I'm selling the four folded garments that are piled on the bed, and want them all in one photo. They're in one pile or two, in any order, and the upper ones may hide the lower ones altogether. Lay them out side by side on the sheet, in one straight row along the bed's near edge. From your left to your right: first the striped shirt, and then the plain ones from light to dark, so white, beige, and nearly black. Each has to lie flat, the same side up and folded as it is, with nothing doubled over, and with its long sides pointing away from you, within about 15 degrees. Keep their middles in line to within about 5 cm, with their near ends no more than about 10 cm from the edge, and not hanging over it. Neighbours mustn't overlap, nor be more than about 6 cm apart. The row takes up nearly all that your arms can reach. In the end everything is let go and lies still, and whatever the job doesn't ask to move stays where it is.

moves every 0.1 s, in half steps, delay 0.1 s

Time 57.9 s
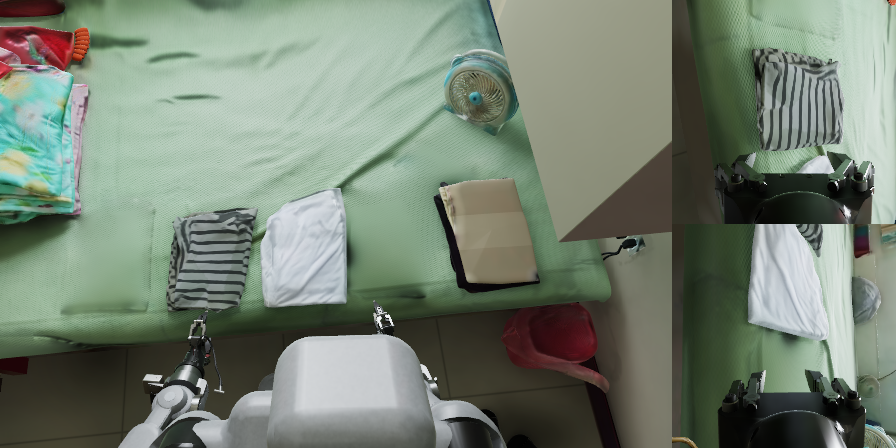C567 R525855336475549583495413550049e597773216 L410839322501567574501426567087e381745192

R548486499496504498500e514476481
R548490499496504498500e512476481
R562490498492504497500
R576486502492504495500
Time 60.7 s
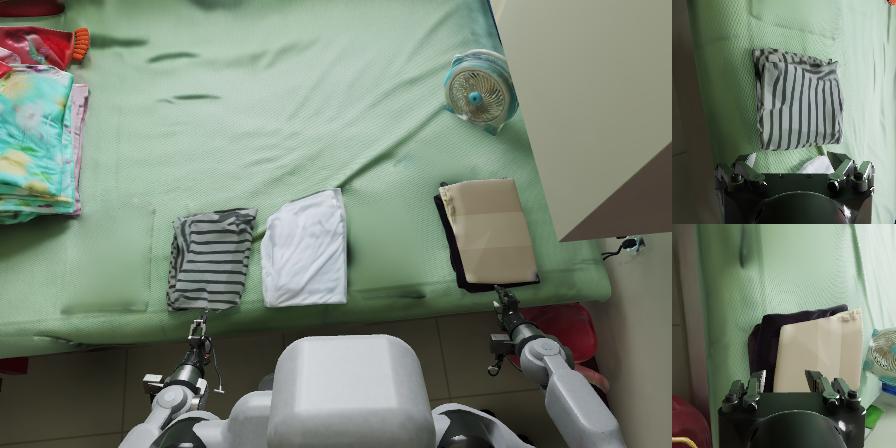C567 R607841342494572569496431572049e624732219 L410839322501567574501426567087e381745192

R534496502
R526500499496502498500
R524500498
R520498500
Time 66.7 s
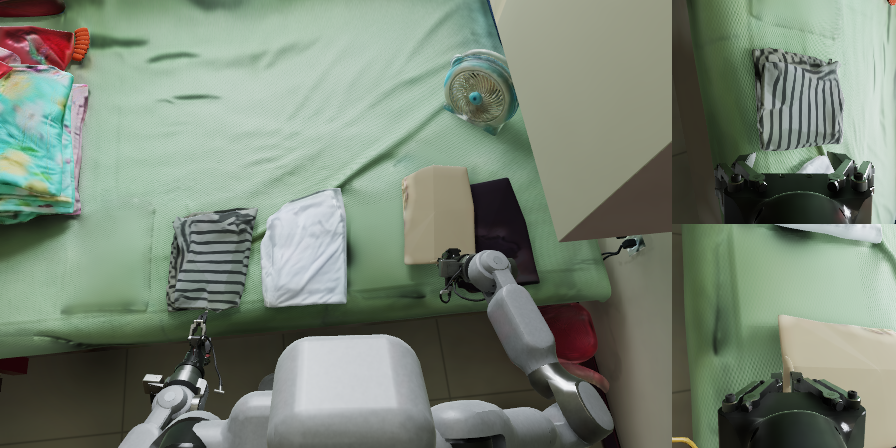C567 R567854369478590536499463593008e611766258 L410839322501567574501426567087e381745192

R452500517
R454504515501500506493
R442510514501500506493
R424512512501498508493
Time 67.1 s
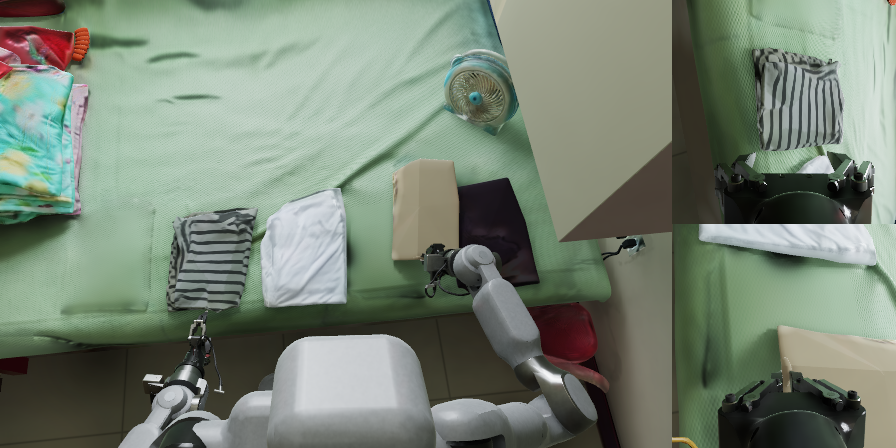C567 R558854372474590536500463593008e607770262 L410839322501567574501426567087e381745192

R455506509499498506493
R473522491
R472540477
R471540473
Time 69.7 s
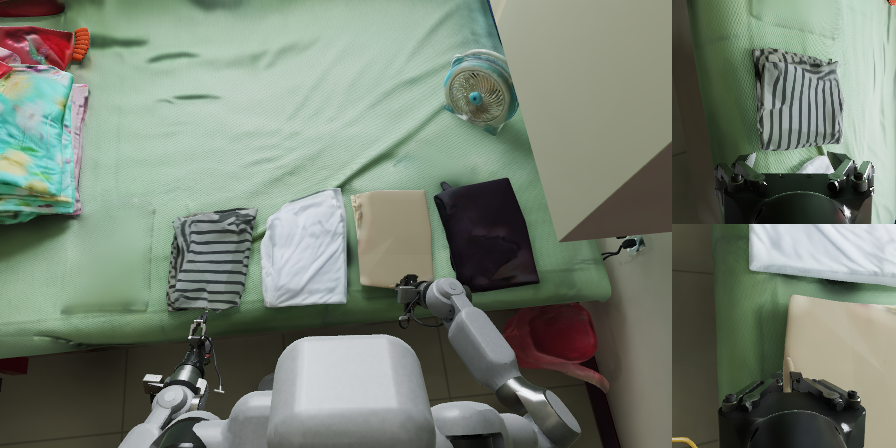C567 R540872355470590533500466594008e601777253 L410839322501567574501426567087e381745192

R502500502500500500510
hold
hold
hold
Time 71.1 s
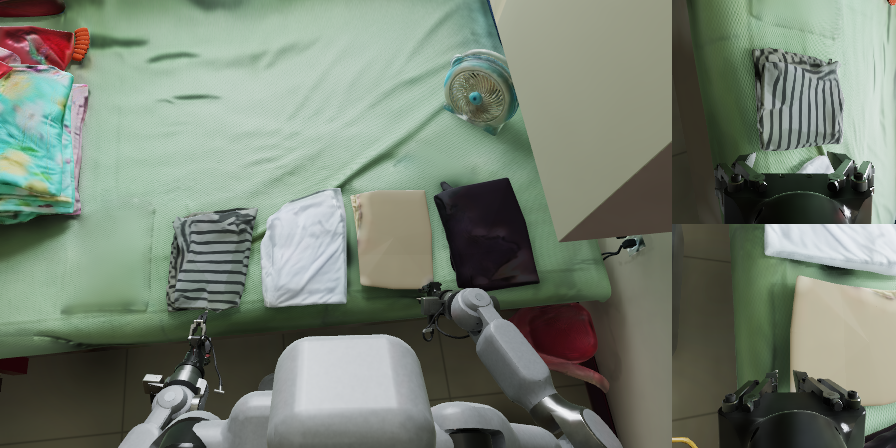C567 R556860346474590535498463593019e614763243 L410839322501567574501426567087e381745192

R556508484505498494500
R574510484505500492500
R550510485503500494500
R546508485503500494500
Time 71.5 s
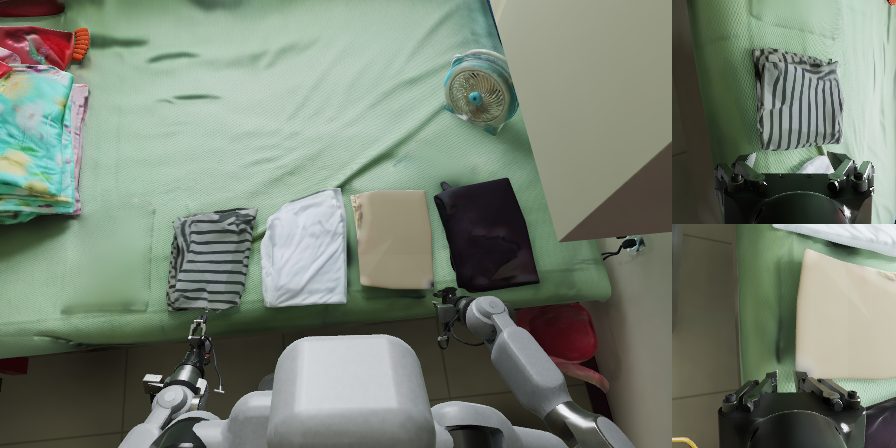C567 R567861344477590538496460592019e618756239 L410839322501567574501426567087e381745192

R558508484505498492500
R574512482505500490500
R550510485
R548510485501500494500
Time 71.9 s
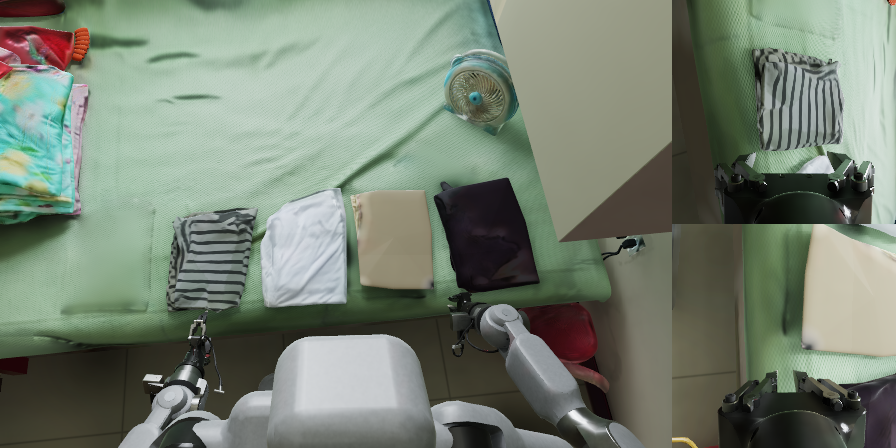C567 R578862341481589541493457590019e621751236 L410839322501567574501426567087e381745192

R560508486505498494500
R576512482505498492500
R552512483501500494500
R549510491501500494500
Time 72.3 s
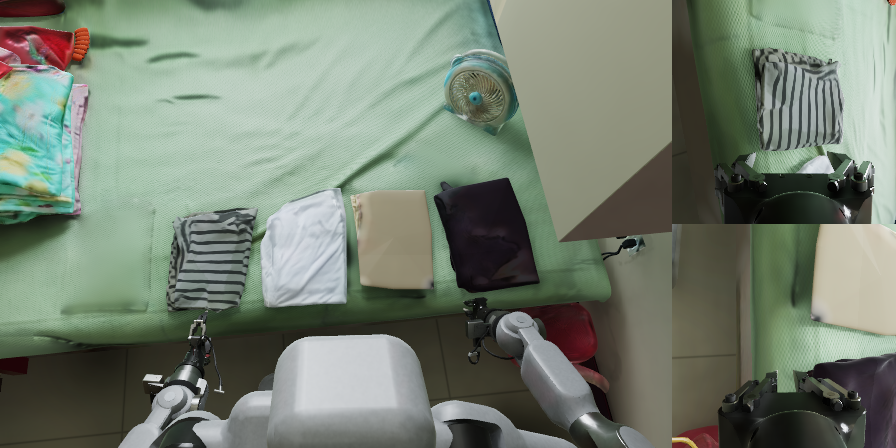C567 R590864339484589543490455589019e623745235 L410839322501567574501426567087e381745192

R561510498505500494500
R577512496505500492500
R574514500
R575514510
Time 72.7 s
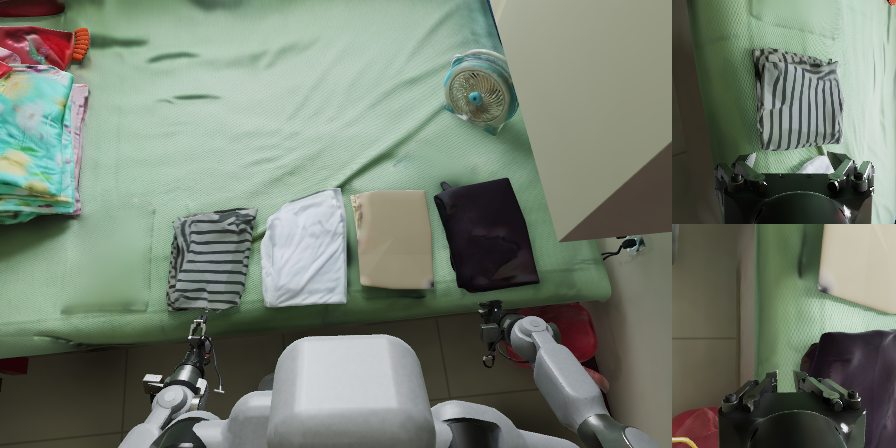C567 R600865339487588546489453588019e624743234 L410839322501567574501426567087e381745192

R565508517
R557508528
R554512538
R537508528
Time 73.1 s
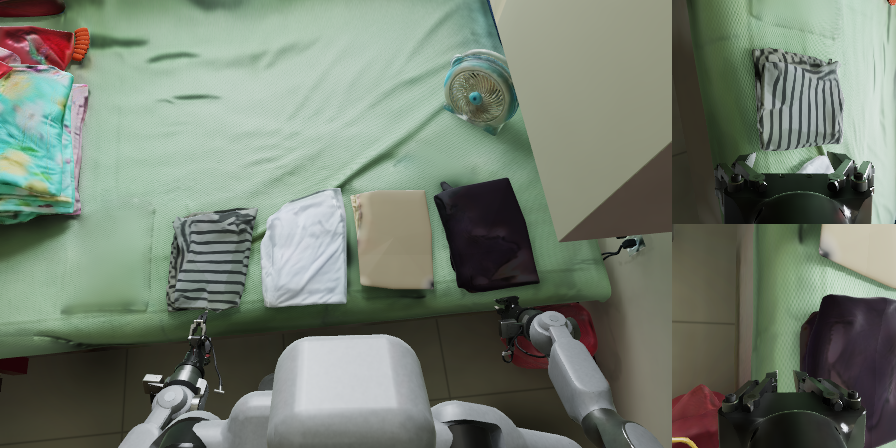C567 R614867343487588545488453588019e624745237 L410839322501567574501426567087e381745192

R513506528
R492506537
R491502547
R493500544
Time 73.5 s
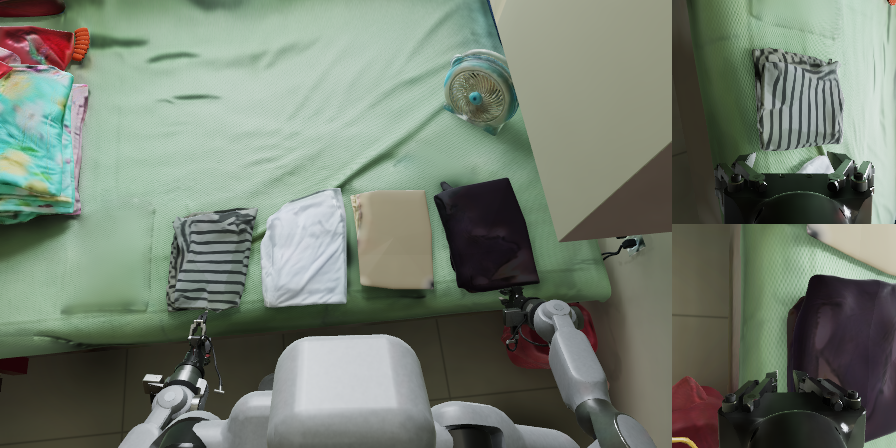C567 R617868350488589545488454588019e622750241 L410839322501567574501426567087e381745192

R498492502
R502484464
R500466440506500501513
R488446436512498501513
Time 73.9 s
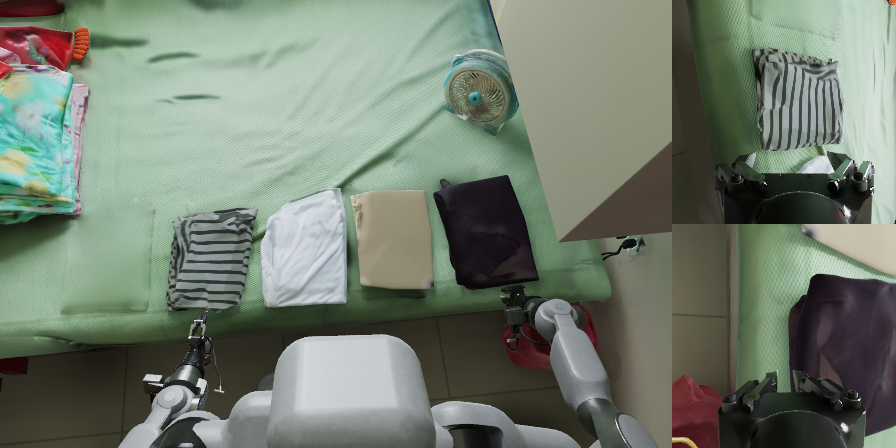C567 R618866348488588547489452587021e623746240 L410839322501567574501426567087e381745192

R481434436516498502523
R477432435518498504516
R475434431516496504524
R475434431516496502517
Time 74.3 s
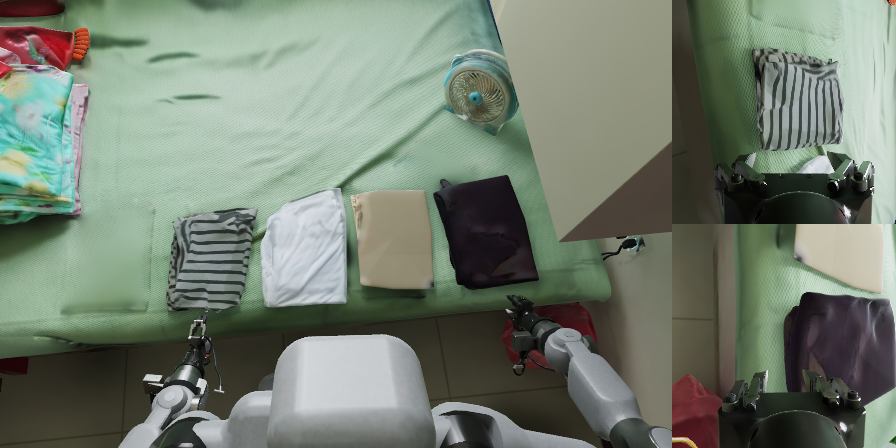C567 R616851338487580558490440580046e629725233 L410839322501567574501426567087e381745192

R484462456508498501510
R492490479
R496494504
hold
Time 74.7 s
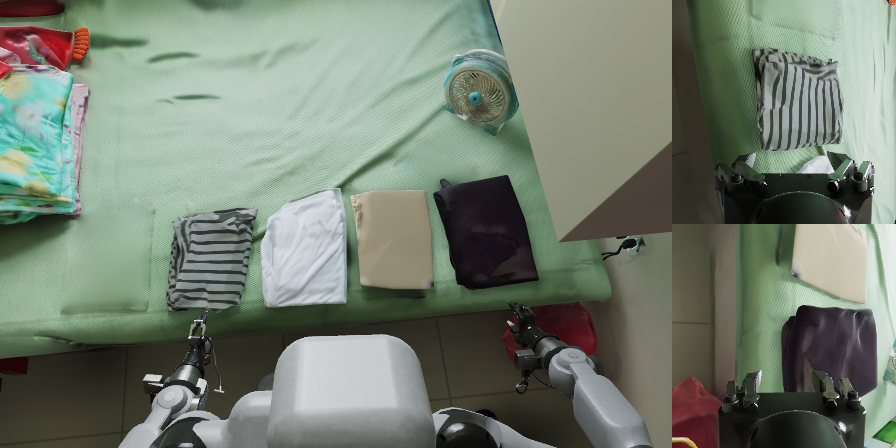C567 R614845331486577562489436576059e628719223 L410839322501567574501426567087e381745192

hold
R498502498
R498502498
hold
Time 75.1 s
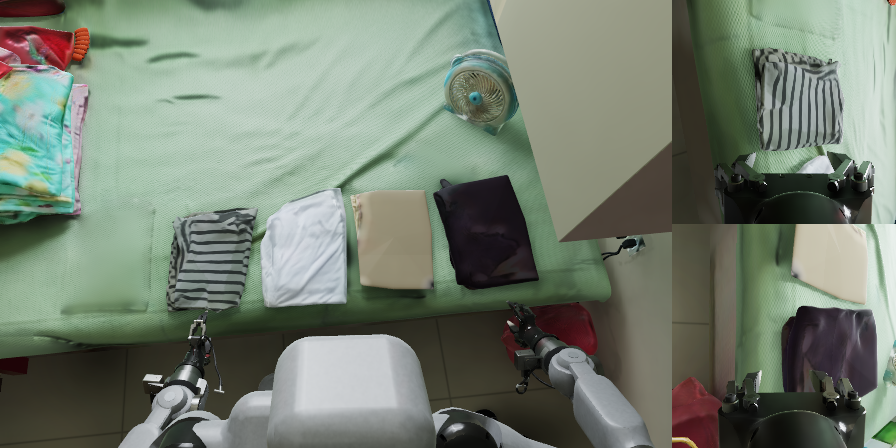C567 R614845331486577562489436576059e628719223 L410839322501567574501426567087e381745192

hold
hold
hold
hold
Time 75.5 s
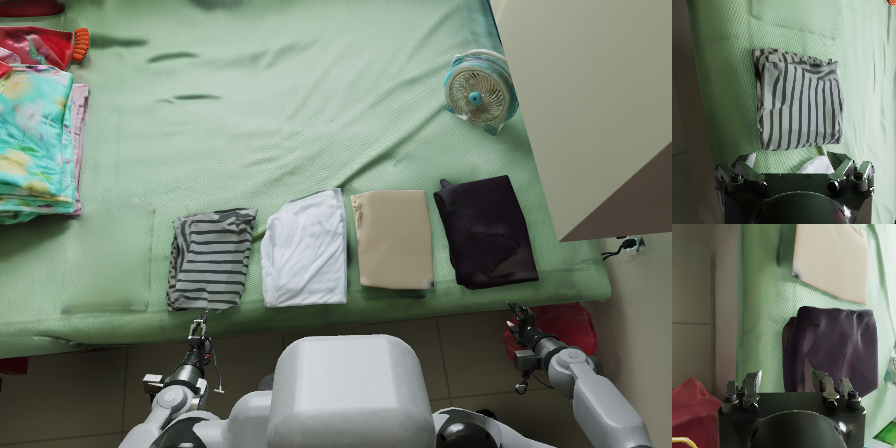C567 R613845330486577562489436576059e628719223 L410839322501567574501426567087e381745192

hold
hold
hold
hold
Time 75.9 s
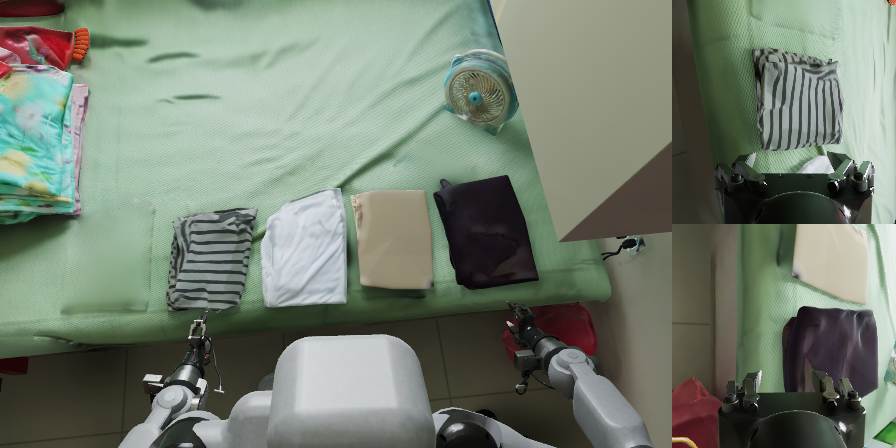C567 R613845330486577562489436576059e628719223 L410839322501567574501426567087e381745192

done
